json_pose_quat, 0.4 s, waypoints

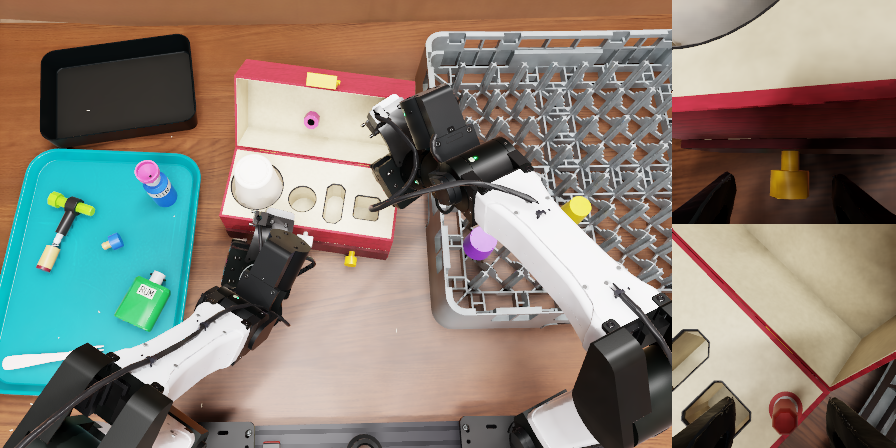R 381 -57 159, 43 31 -85, 58 -82 -1, 40. L 295 148 43, 66 11 -74, -15 -95 -28, 45. Camera 32 36 907, 33 -1 -94, -2 -100 1
{"right": {"position": [0.381, -0.057, 0.159], "rotation": [0.087, -0.916, -0.290, -0.262], "gripper": 0.040}, "left": {"position": [0.295, 0.148, 0.043], "rotation": [0.105, -0.926, 0.119, -0.344], "gripper": 0.045}}

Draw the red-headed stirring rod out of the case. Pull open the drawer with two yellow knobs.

{"right": {"position": [0.375, -0.062, 0.130], "rotation": [0.080, -0.925, -0.283, -0.240]}, "left": {"position": [0.298, 0.149, 0.028], "rotation": [0.100, -0.928, 0.124, -0.336], "gripper": 0.044}}
